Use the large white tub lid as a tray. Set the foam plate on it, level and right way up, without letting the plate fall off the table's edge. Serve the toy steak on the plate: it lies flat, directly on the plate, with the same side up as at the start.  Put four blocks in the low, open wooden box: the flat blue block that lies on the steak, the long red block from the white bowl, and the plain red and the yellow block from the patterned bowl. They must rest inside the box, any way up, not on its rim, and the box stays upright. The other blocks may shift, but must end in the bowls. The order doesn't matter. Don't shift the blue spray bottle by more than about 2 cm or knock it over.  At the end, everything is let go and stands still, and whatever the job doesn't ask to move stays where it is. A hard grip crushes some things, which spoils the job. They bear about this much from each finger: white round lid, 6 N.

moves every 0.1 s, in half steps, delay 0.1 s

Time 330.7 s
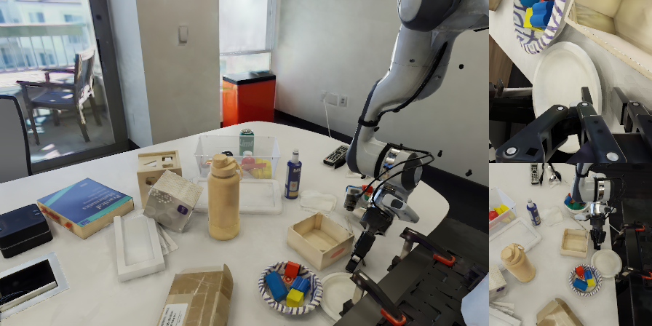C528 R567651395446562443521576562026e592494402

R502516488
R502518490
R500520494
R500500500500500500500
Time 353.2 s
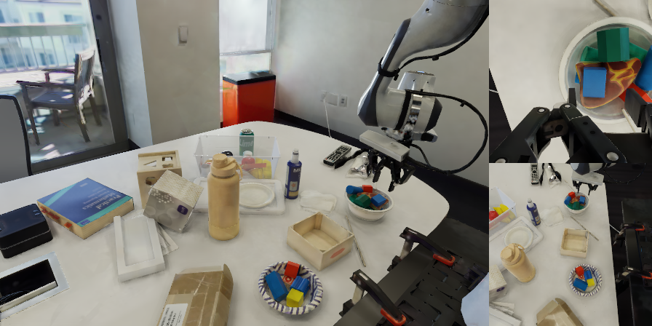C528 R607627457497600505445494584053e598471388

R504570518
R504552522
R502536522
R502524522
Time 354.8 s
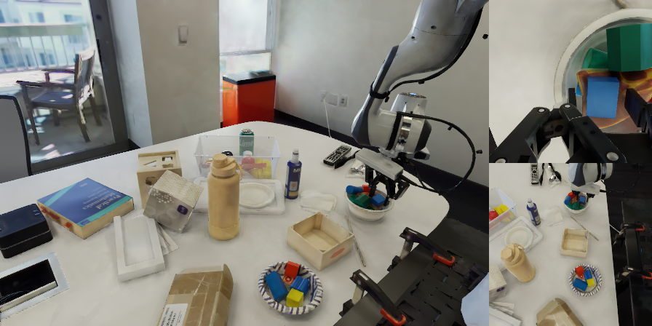C528 R607640459498600505445495583053e598481396

R500498500500498500460
R500498500500500500460
R500498500500500500460
R500498498500500500470
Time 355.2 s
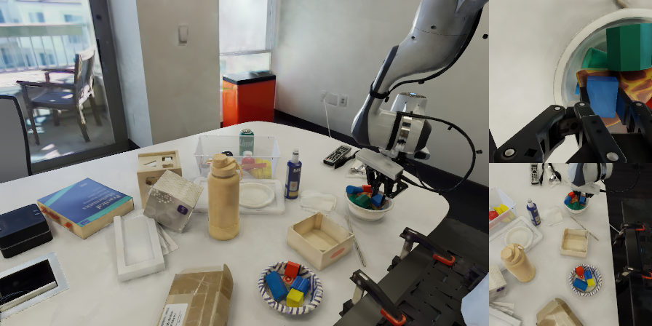C528 R607640459498600505445495583030e598481396

R500498498500500500471
R500498498500500500471
R500498498500500500471
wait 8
R500476498
R500454498
R498430498
R498412492
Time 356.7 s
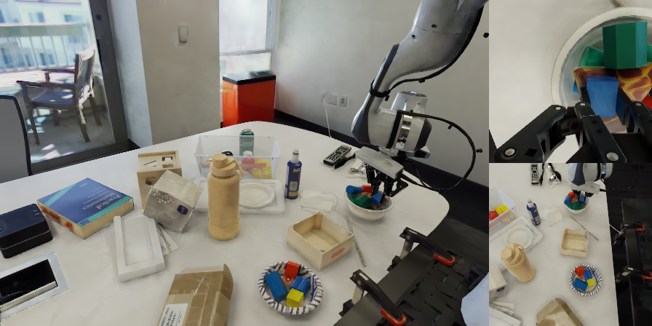C528 R607638461498600506445494583030e598480395

R482416478496496500490
R466426466494492500490
R448448454494468498490
R440466446494446496490
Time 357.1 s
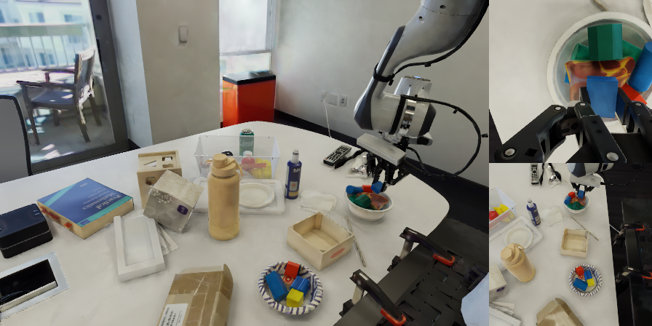C528 R605628461496600507443492582030e597473390

R423480435494426494490
R407486427494414494490
R393488423496408494490
R387486423498404494490
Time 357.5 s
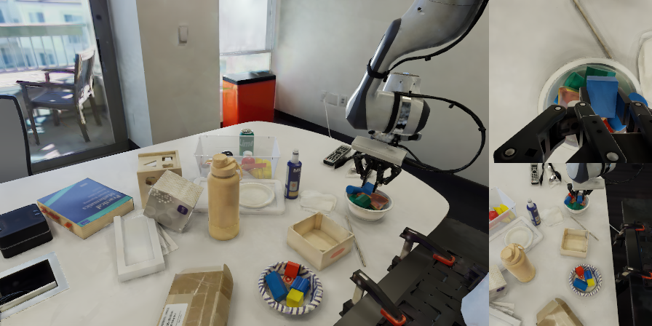C528 R593626453496600504418494557030e594469385

R389486425500404492490
R391486427500406492490
R393486429500406494490
R393486429500406494490e470480468
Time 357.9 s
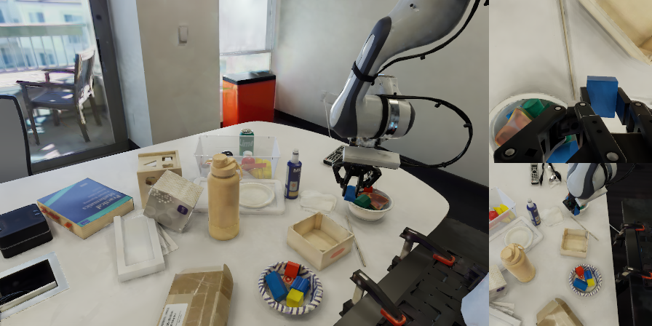C528 R575626443496600501401496513030e589466382

R399486435502408494490
R407486437502412494490
R426490449502422494490
R442492460502428494490
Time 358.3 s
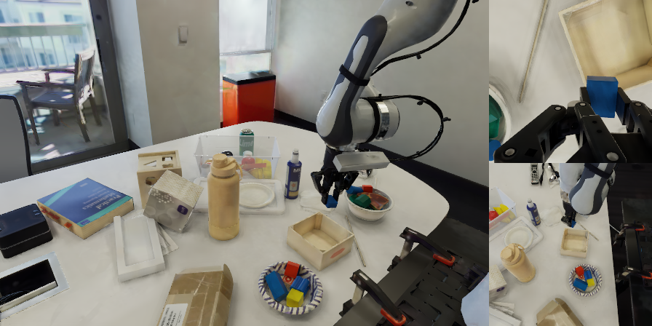C528 R558625434498600499405498468030e585465379

R456500470502446496490
R464506474500460496490
R476526480500476496490
R482544486502486496490
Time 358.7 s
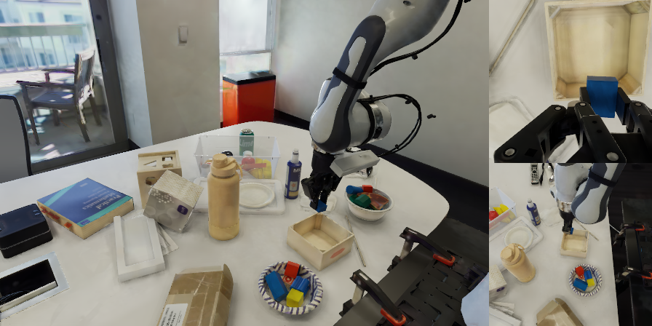C528 R550625429498600499417498444030e582465378

R492562492502492496490
R498572496502496496490
R502576502
R502576510
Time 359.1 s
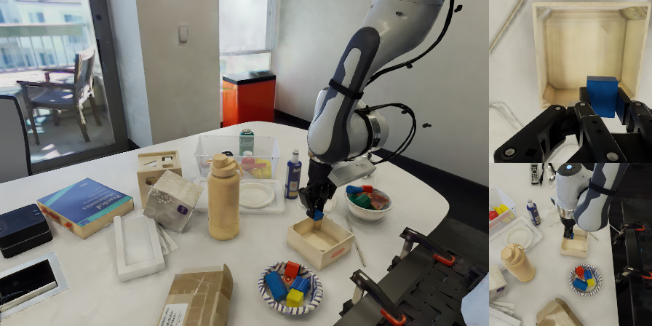C528 R549631425498600499419498441030e580469380

R500578514
R500580516502498496490
R500576516502496496490
R500572514502496494490
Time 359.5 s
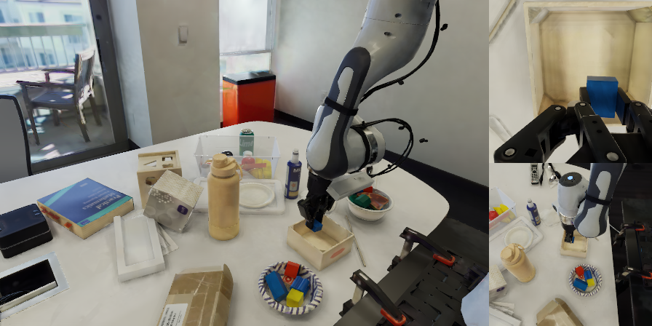C528 R549640425498600499419497442030e577475385

R502562512502496494490
R504554512504496494490
R502538512504498496490
R502526512504498496490
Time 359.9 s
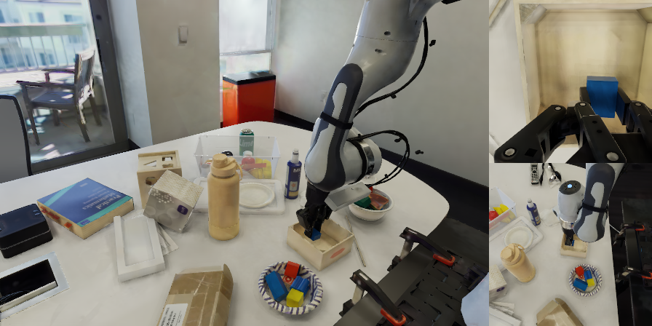C528 R549647425498600498419497441030e575481389

R502518512502498496514
R504512512502498494513
R504512512502498494513
R504512510502498494506
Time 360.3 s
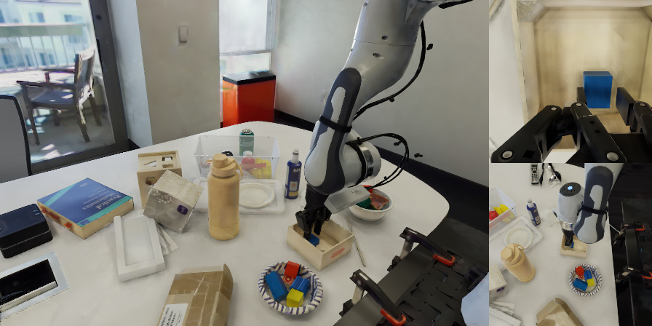C528 R549649425498600499419498441039e574483390

R504512506
R500510502
R500506500
hold
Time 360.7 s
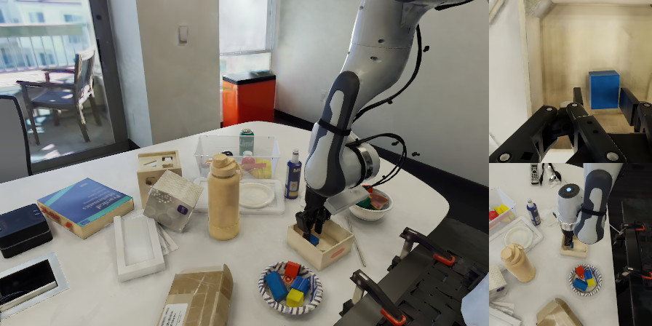C528 R549650427500600500420500440042e572484390

hold
hold
hold
hold
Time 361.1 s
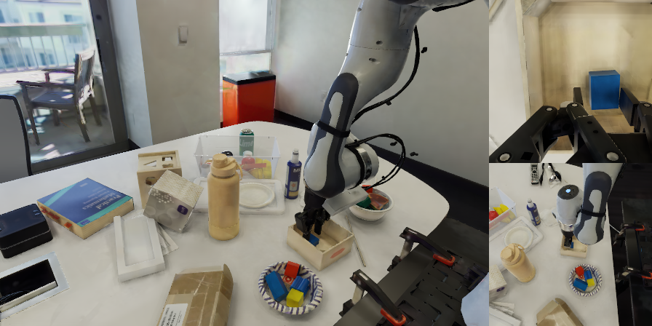C528 R549651427500600500420500441042e572484390

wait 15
R502480492
R506460488
R508430484
R510404480
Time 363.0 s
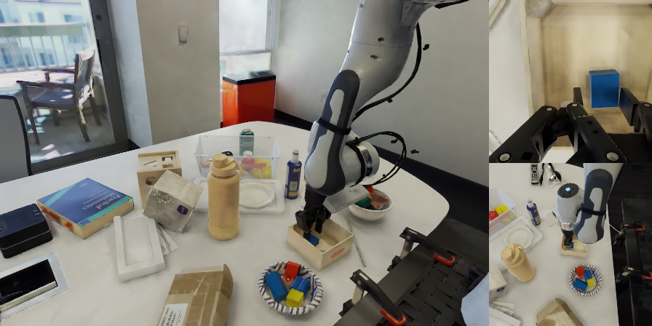C528 R550648427501600500419500441042e573482388

R508382480
R506370482
R516378492
R526392500
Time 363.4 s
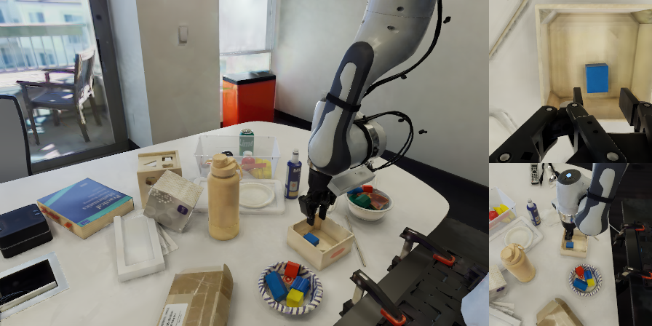C528 R550634426501600500419500441042e577471381

R556422520502490500540
R578448537502480496540
R610472559504472494540
R631490577504468492532
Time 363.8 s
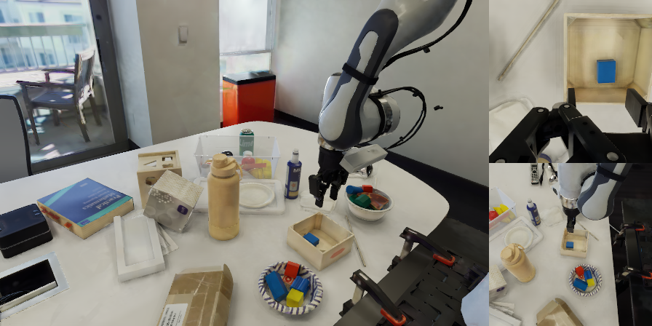C528 R558622429502600500421502439058e585462375

R647498589504466492523
R653502599504464492514
R647510605504462490505
R639520607506458490500
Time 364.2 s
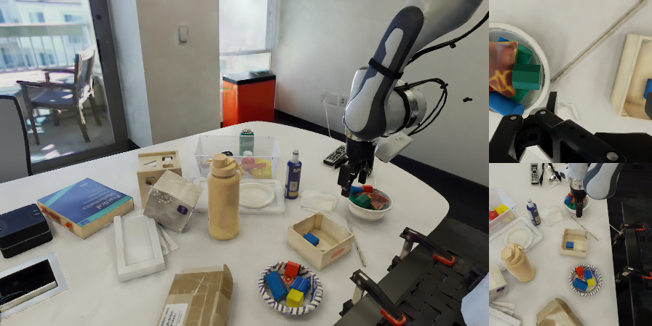C528 R580619441506600503431506428086e594461377

R619536597504468492500
R603552589502478496500
R579560577500486498500
R565564569500490500500
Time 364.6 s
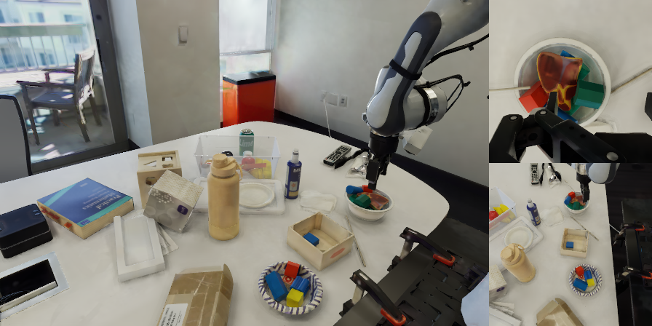C528 R600621452509599505440510421086e601464382

R542560554500490500500
R526554544502492500500
R506540534502492502500
R496530528502492502500
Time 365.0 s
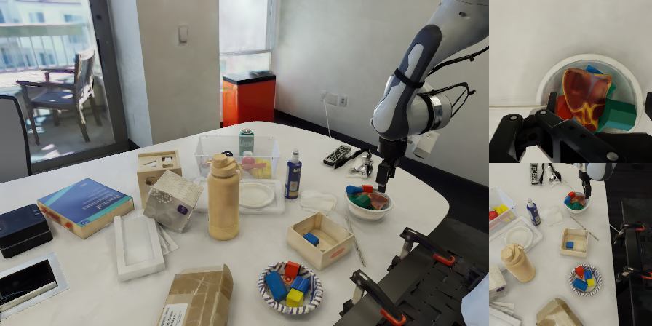C528 R609626457510599504441510420086e605470387

R492522526504492502500
R492518522504494502500
R492518520504494502500
R492518520504494502500
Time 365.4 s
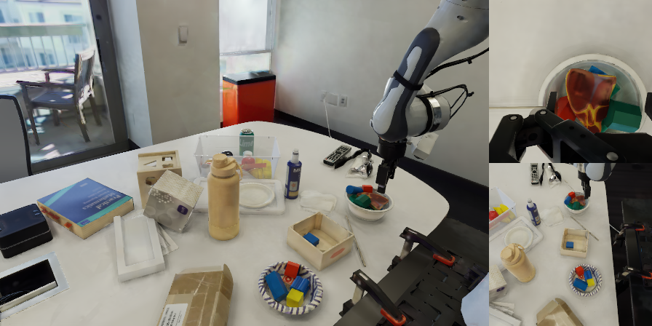C528 R609627458510599505441510420086e605471388

R492518518502494502500
R494514514
R496510508
R498504504
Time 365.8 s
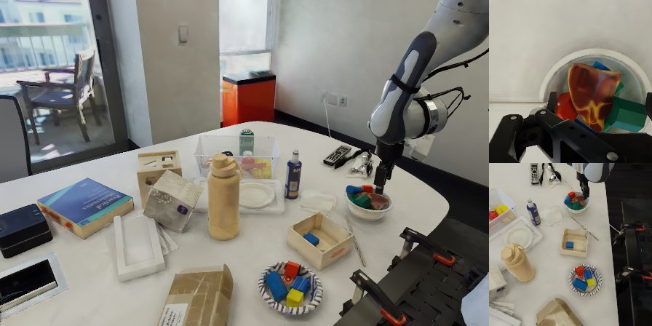C528 R608629460510599506444510418086e605473390

hold
R502496498
R500494498
R500494496
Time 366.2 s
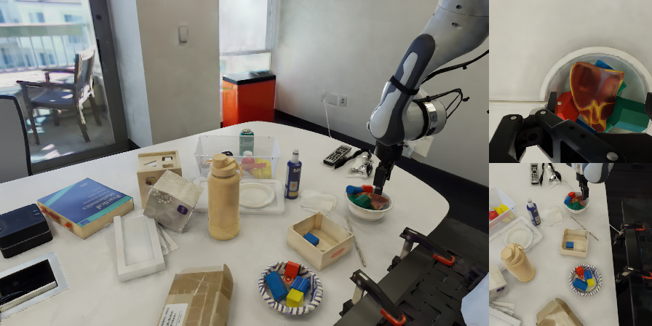C528 R608630461510599506444510418086e605474391

R498494496
R498494496
R498494496
R500494496
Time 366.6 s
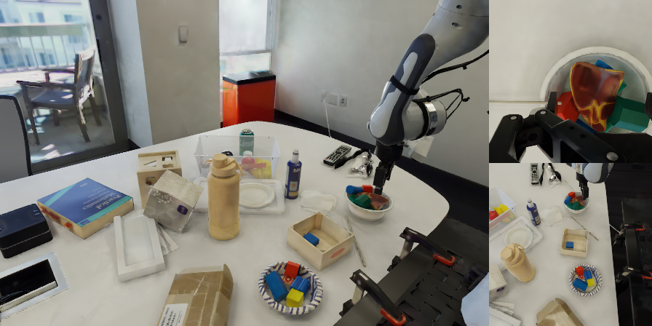C528 R608630461509599506444510418086e605474391

R500494496
R500494496
R500496496
R500496496
R500498494
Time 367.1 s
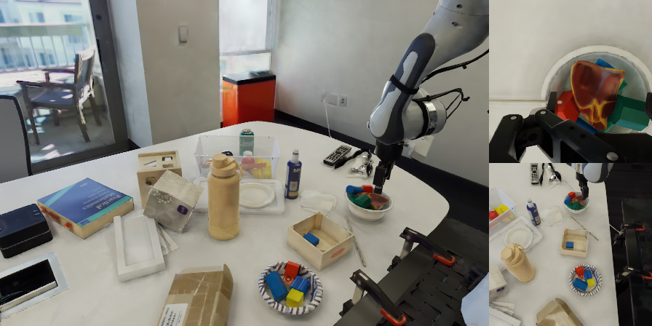C528 R608630461509599506443510418086e605473391

R500498494
R500500494
R500500496
hold
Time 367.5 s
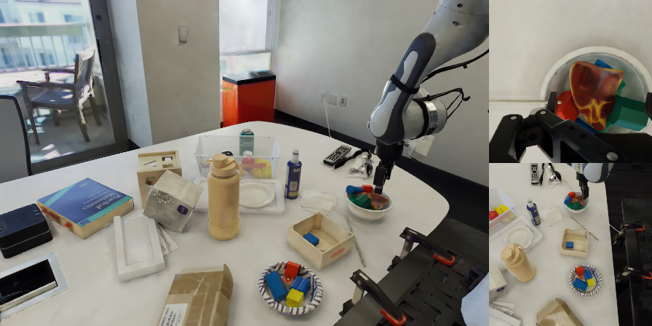C528 R608629460509599506443510418086e605473390

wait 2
R500522502502500500500
R500544504502502502500
R500564506
R500582510
R502580516
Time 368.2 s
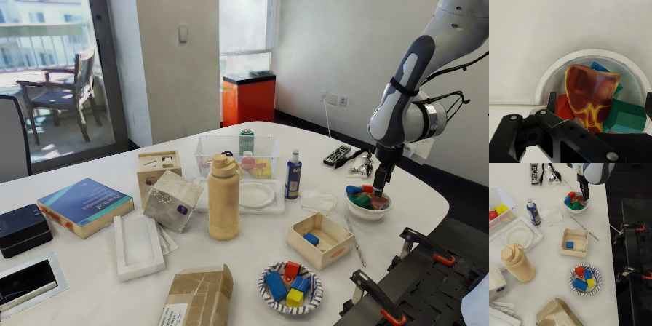C528 R608632459509599505443509418086e605475391

R504574520
R506554524
R506538526
R506526526506502500500
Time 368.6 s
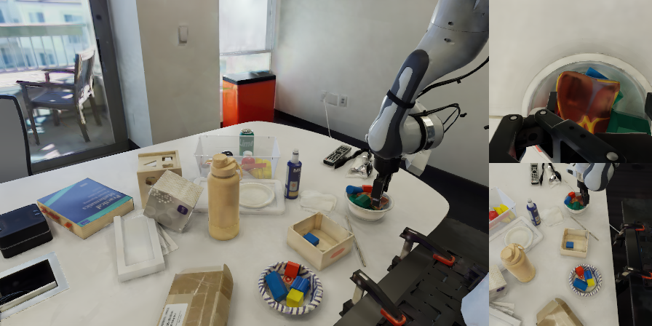C528 R607640458508600505443508418086e605480395

R506520524506502500500
R506518522
R506520520
R506526516
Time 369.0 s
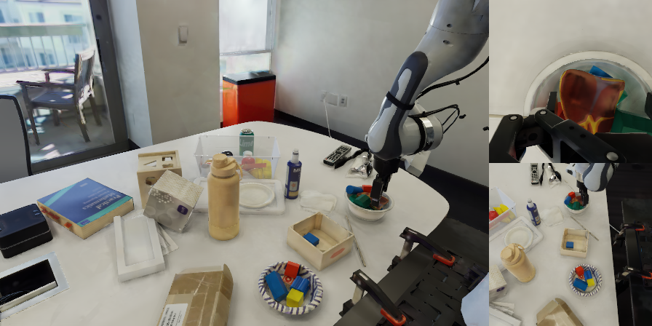C528 R608640459508600506443509418086e605481396

R504530512
R502530508
R500526506
R500518506
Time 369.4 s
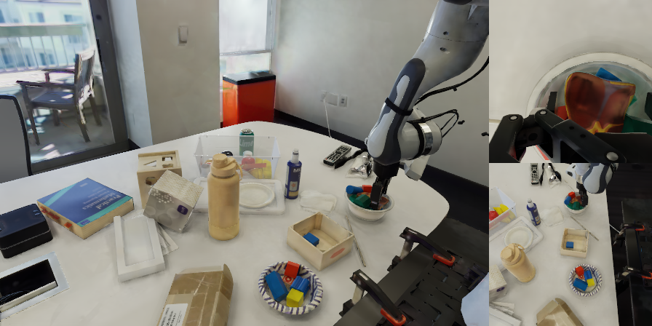C528 R608644461508599507443510418086e605484398

R500510504
R498504502
hold
R498498500500502498472
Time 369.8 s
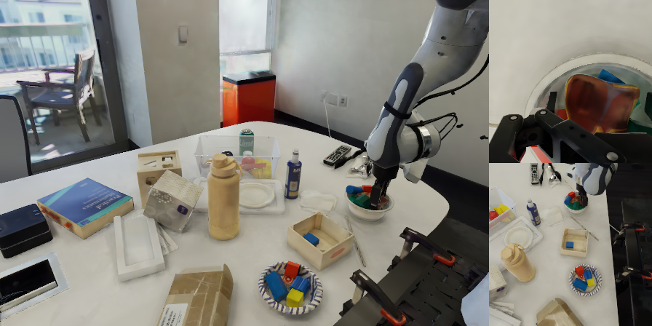C528 R608646461508599507443510418086e605486399

R498498500500502498471
R498498500500502498474
R498498500500502498484
R498498500500500500488
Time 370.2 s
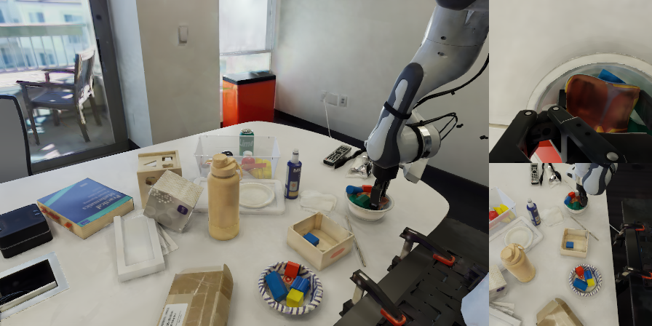C528 R608646461508599507443510419070e605486399

R498498500500500500488
R498498500500500500488
R498498498
hold
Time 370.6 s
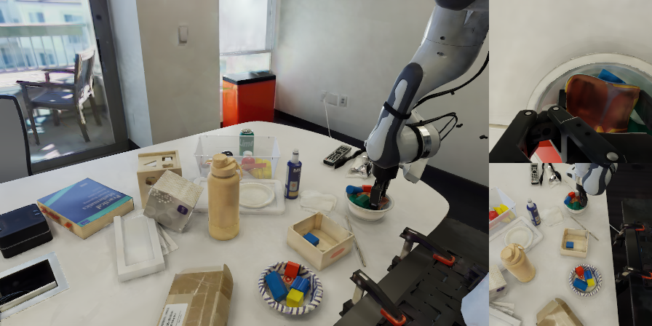C528 R608646461508599507442510419069e604486399

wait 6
R504484494
R508470490
R512454484
R516440478
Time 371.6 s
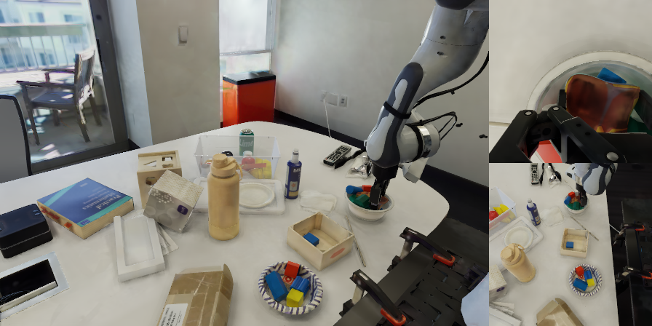C528 R608645461508599507443511419069e604485398

R514426476
R512416474
R502408472
R492406472
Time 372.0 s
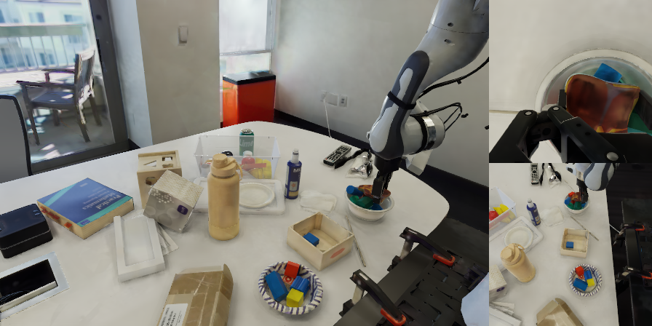C528 R609637461508599509442512419069e604479395

R458416468494500500490
R426430463492500500490
R380448457490500500490
R346462455490500498490
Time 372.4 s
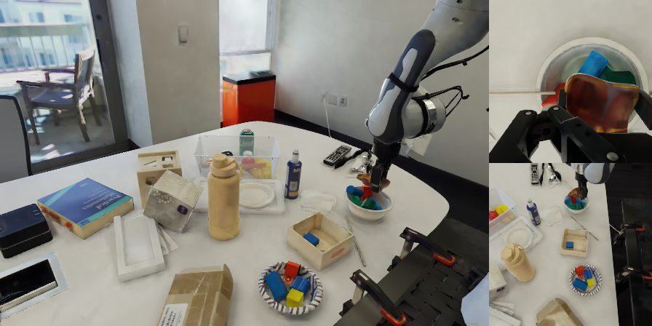C528 R603627460509599508443511419069e602471388

R326470455490500498490
R318474454488500498490
R322474459488502498490
R326474467488502498490
